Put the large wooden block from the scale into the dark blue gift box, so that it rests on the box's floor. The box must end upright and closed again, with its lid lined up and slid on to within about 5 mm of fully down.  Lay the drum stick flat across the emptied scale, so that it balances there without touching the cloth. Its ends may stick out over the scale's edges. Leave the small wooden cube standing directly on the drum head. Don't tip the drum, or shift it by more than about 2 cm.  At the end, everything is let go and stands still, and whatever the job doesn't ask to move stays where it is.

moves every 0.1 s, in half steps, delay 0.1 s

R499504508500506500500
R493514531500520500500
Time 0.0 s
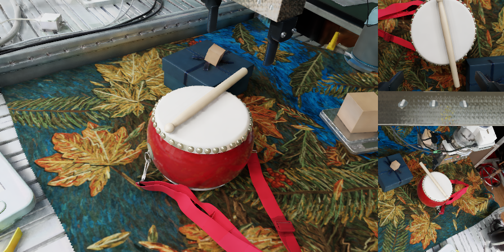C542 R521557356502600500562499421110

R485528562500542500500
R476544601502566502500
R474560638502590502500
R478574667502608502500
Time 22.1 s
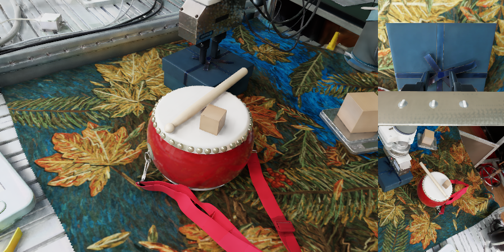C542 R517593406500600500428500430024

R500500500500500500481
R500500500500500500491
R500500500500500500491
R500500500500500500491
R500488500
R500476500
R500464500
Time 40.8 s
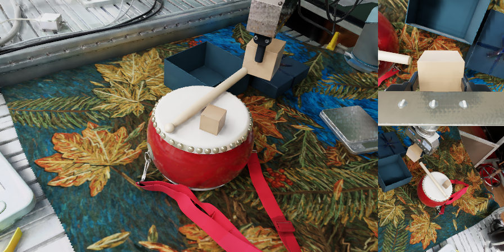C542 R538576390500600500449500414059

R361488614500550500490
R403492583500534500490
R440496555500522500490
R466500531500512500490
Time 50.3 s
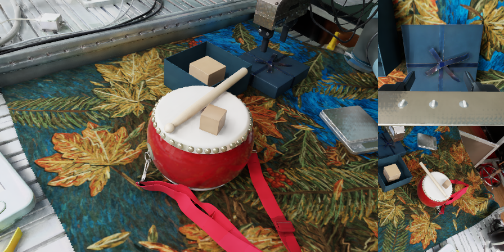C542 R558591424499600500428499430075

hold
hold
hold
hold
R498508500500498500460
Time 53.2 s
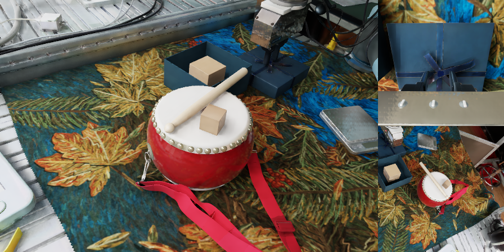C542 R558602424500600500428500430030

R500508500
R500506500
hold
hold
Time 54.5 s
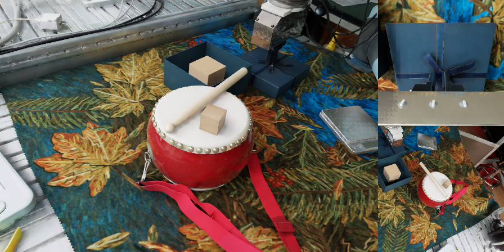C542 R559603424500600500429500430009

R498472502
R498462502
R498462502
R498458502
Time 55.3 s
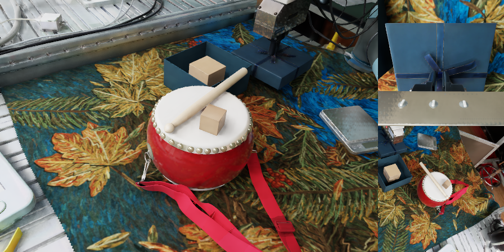C542 R559596425501600500428500430009

R498450500
R498450500
R498450500
R498448500
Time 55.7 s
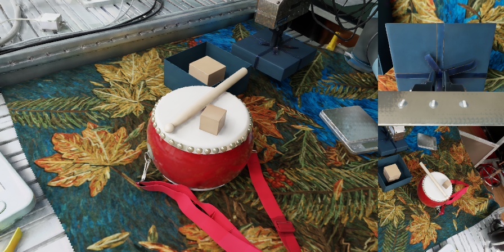C542 R558590425501600500428500430009

R498456500
R500466500
R500478500
R500486500
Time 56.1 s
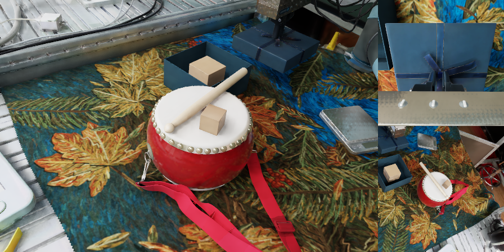C542 R558585425501600500428500430009

R498492500
R498494500
R498496500
hold
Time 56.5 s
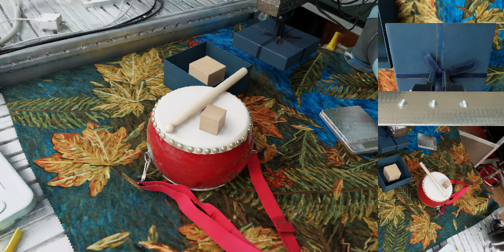C542 R558584425500600500428500430009

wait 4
R490496498
R459484491500500498491
R414472479499500496491
R364464463499500492491
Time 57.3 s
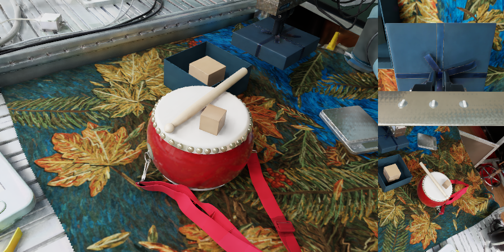C542 R557583424500600500429500430009

R321466443500500490491
R292478422500502488491
R285496406500502488491
R302512403500502488491
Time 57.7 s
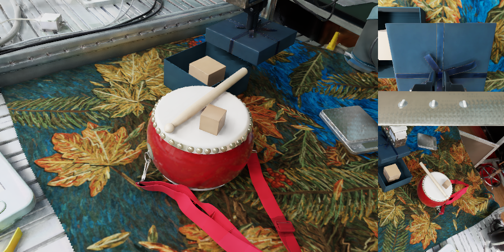C542 R538578418504600500429503430009

R344520414502500490491
R395520439501500494491
R437516463
R467510480
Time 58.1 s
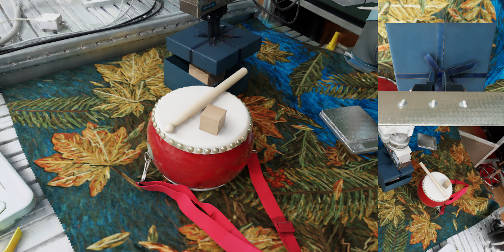C542 R518580408508600500429506430009

R483506491
R492504497
R496502499
hold
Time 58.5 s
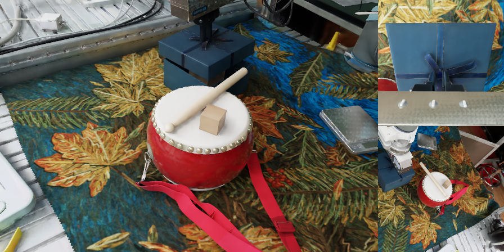C542 R515581406509600500429506430009

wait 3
R502508500
R502518500
R504524501
R506530501
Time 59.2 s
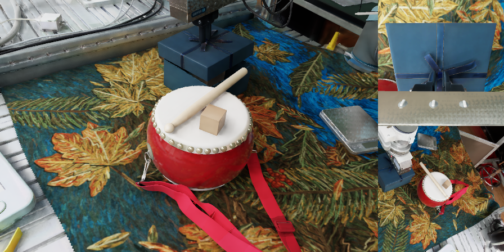C542 R514582406509600500429506430009

R510524502
R514520500
R516514501
R518508501500500502491
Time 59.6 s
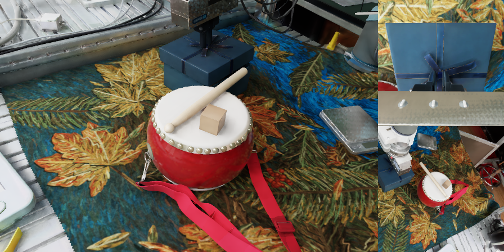C542 R515585406509600500429506430009

R514510500501500508491
R512512500500500512491
R508516499500500514491
R506518499500500514491
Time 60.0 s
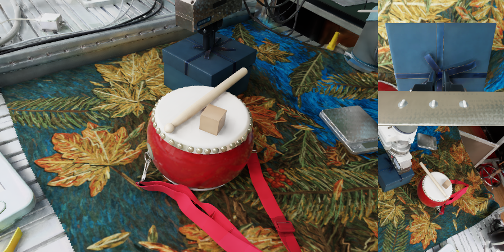C542 R517586406506600500429504430009

R506516501500500512491
R504514501501500508491
R502514500
R502514500
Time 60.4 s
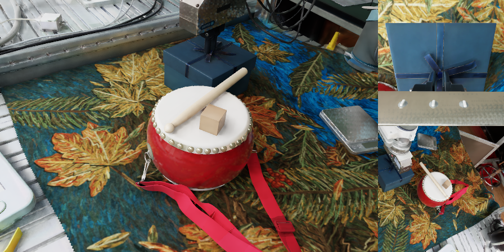C542 R518588406501600500428501430009

R502514500
R502512500
R502512500
R500510500
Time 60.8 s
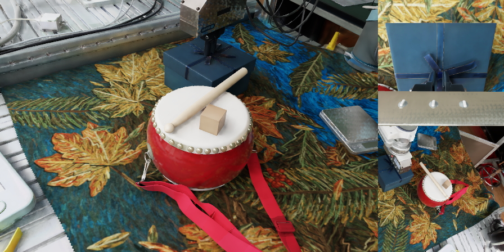C542 R518590407500600500428500430009

R500510500
R500510500
R502510498
R502510498
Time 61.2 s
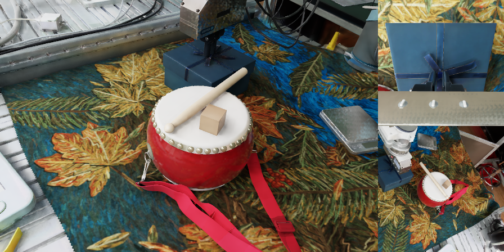C542 R518590407500600500428500430009

R502510498
R502510498
R500510500
R500512500
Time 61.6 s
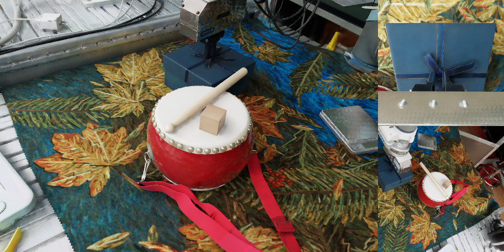C542 R518591406500600500428500430009

R500512500
R502512500
R502508500
R502506500
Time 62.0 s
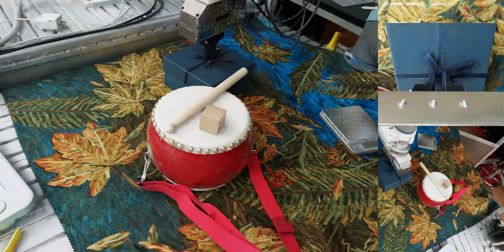C542 R518592406500600500428500430009

R502504500
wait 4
R500500500500500500525
R500500500500500500525
R500490500500500500521
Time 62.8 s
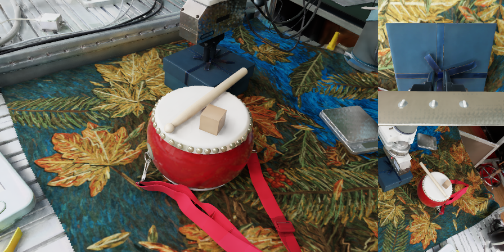C542 R518593407500600500428500430020

R500480498500500500505
R500470498
R500462498
R498466500
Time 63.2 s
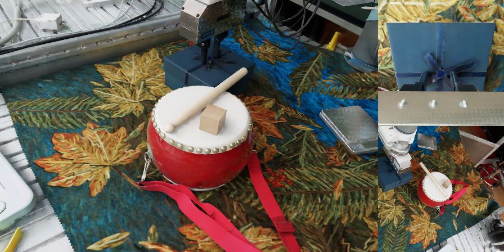C542 R518592407501600500428501430034

R498474500
R498482500
R498488500
R498492500
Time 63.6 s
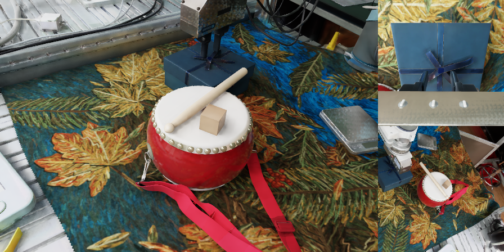C542 R518589407501600500428501430034

R498494500
R500496500
hold
hold
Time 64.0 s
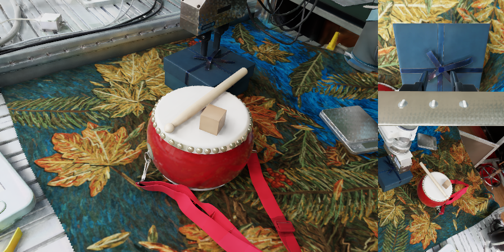C542 R518588407500600500428500430034

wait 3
R499502496500498500500
R498498489500490500500
R493494481500478500500
R490488466500464500500
R486482453500450500500
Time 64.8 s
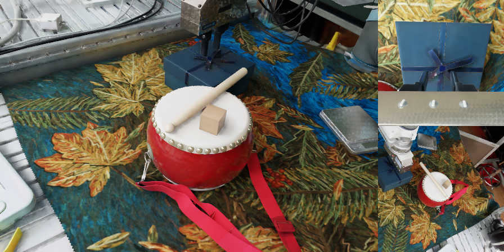C542 R517588406500600500431500428034

R484476438500436498500
R482472426500424498500
R482468414500412498500
R482466404500402500500
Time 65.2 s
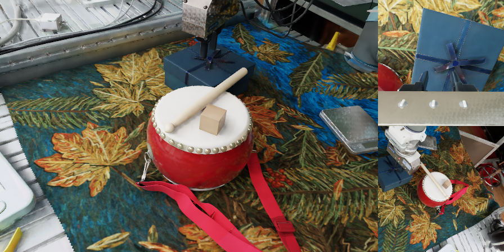C542 R516585399500600500451500413034

R485464396500396500500
R489462388500390500500
R491462385500388500500
R496462384500388500500
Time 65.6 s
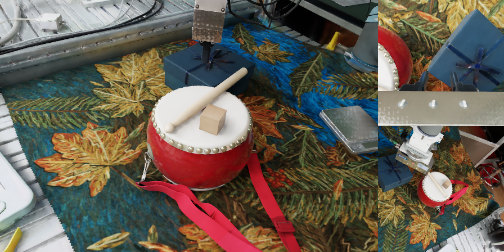C542 R514580387500600500491500400034

R500464382500390500500
R504466385500394500500
R506468392500398498500
R507470398500406498500
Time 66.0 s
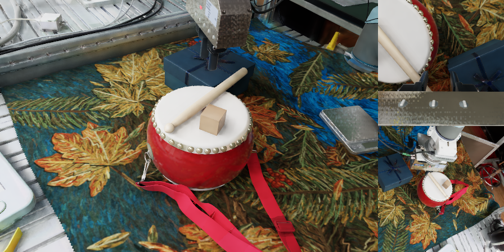C542 R513576373500600500537500407034

R510474408500416498500
R510478420500428500500
R509482437500442500500
R508488453500458500500
